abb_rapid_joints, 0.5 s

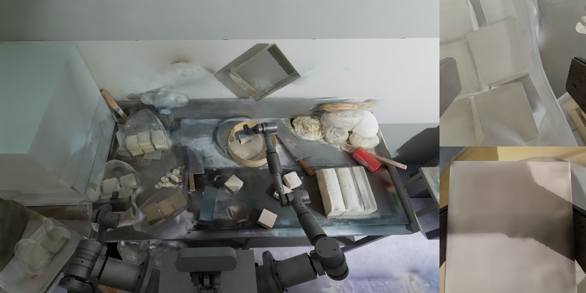R joints 156 -96 -68 -42 5 74 -7, 771 -207 116, 47 13 -87, 27 -96 0, 72. L joints 94 111 -87 -136 6 95 -13, 365 454 148, 54 2 -84, 2 -100 -1, 78. Camera -99 -24 1400, 52 -2 -85, -2 -100 1
T_ROB_R: MoveAbsJ [156.1,-96.5,-67.8,-42.3,4.9,73.9,-6.9], vmax, fine, tool0;
T_ROB_R: g_MoveTo 72.4;
T_ROB_L: MoveAbsJ [93.9,111.2,-87.0,-135.6,6.3,94.8,-12.6], vmax, fine, tool0;
T_ROB_L: g_MoveTo 77.9;

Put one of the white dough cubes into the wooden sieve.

T_ROB_R: MoveAbsJ [159.0,-95.5,-66.3,-36.7,3.2,71.3,-6.1], vmax, fine, tool0;
T_ROB_R: g_MoveTo 70.0;
